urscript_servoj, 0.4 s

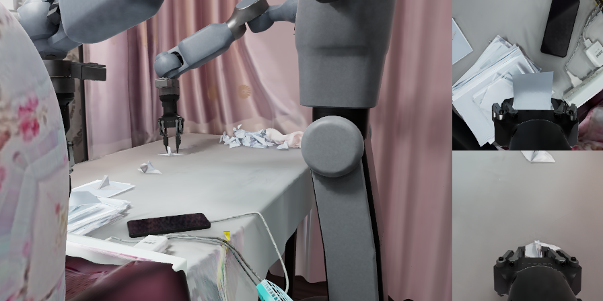R joints 28 75 -96 48 40 -4 -64, 578 -115 19, -13 15 -98, 96 28 -9, 32. L joints -15 -11 62 -81 12 -31 70, 403 542 66, -1 1 -100, -81 58 1, 80. Camera -148 1044 294, 40 -89 -20, -91 -41 0
servoj([0.4970, 1.3018, -1.6770, 0.8428, 0.6923, -0.0716, -1.1141]) # right
rq_move(175) # right
servoj([-0.2619, -0.1895, 1.0762, -1.4066, 0.2030, -0.5437, 1.2164]) # left
rq_move(57) # left

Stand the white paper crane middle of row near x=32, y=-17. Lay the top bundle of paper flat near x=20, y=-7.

servoj([0.4874, 1.2945, -1.6466, 0.8443, 0.6632, -0.0824, -1.1236]) # right
rq_move(172) # right
servoj([-0.2905, -0.1746, 1.0571, -1.4275, 0.1818, -0.5524, 1.2485]) # left
rq_move(83) # left
